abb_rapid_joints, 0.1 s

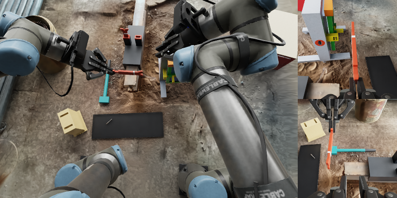R joints -72 -87 -105 -64 131 -67, 471 -51 349, 0 70 -71, 100 0 0, 22. L joints -63 -80 -109 -106 53 123, 414 134 287, -4 -70 -71, -100 -1 7, 6. Camera 159 -57 831, 27 6 -96, 8 -100 -4
T_ROB_R: MoveAbsJ [-72.4,-86.6,-104.7,-63.8,131.2,-66.8], vmax, fine, tool0;
T_ROB_R: g_MoveTo 21.9;
T_ROB_L: MoveAbsJ [-62.8,-80.5,-108.9,-105.8,53.4,123.3], vmax, fine, tool0;
T_ROB_L: g_MoveTo 6.5;

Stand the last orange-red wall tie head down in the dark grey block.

T_ROB_R: MoveAbsJ [-69.3,-82.9,-110.2,-59.4,130.5,-63.1], vmax, fine, tool0;
T_ROB_R: g_MoveTo 21.8;
T_ROB_L: MoveAbsJ [-63.0,-83.8,-109.0,-107.3,44.3,129.2], vmax, fine, tool0;
T_ROB_L: g_MoveTo 0.3;
